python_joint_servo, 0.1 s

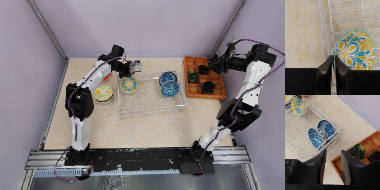R joints -32 104 117 -83 -70 -68, 383 -364 338, 59 74 -32, 78 -63 -2, 30. L joints -23 121 111 -48 28 64, 462 54 154, 24 -62 -75, -96 -2 -29, 3. Camera -137 7 924, 51 -3 -86, -3 -100 2
right.servo_j([-0.559, 1.811, 2.047, -1.452, -1.229, -1.190])
right.gripper.move(0.030)
left.servo_j([-0.395, 2.109, 1.935, -0.834, 0.491, 1.115])
left.gripper.move(0.003)

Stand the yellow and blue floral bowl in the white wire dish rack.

left.servo_j([-0.378, 2.114, 1.915, -0.811, 0.511, 1.122])
left.gripper.move(0.000)
